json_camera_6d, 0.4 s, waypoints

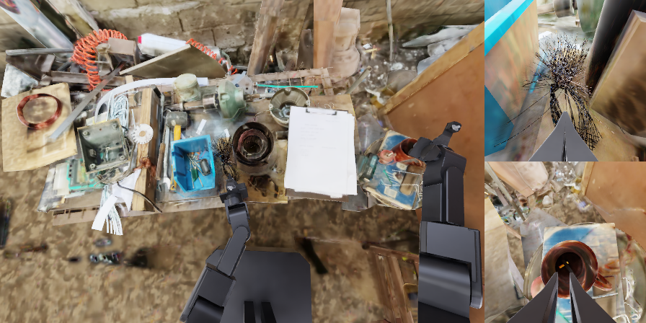R 620 -54 773, 27 -30 91, 88 46 -11, 12. L -47 59 863, -20 -77 60, 97 -23 4, 0. Camera 885, 0 -25 -97
{"right": {"position": [0.620, -0.054, 0.773], "rotation": [0.382, -0.837, -0.391, 0.883, 0.456, -0.114], "gripper": 0.012}, "left": {"position": [-0.047, 0.059, 0.863], "rotation": [-0.108, -0.595, -0.796, 0.973, -0.227, 0.038], "gripper": 0.000}}

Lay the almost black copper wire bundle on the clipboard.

{"right": {"position": [0.624, -0.051, 0.773], "rotation": [0.384, -0.835, -0.394, 0.881, 0.460, -0.115], "gripper": 0.012}, "left": {"position": [-0.045, 0.104, 0.859], "rotation": [-0.097, -0.630, -0.770, 0.980, -0.197, 0.038], "gripper": 0.000}}
